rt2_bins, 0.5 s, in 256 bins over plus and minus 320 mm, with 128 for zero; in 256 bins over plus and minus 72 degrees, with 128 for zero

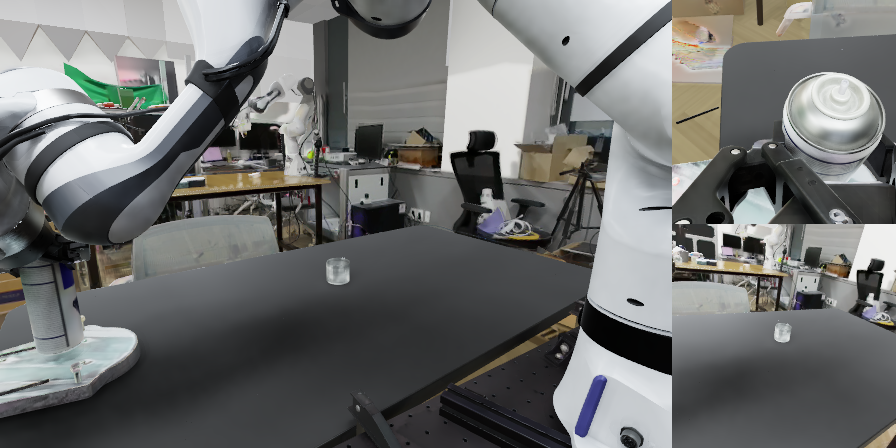R 516 567 172, 82 -4 -57, -4 -100 0, 59. Camera -125 439 358, 84 -48 -24, -49 -87 0

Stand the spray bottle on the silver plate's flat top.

0 128 128 123 128 128 128 0
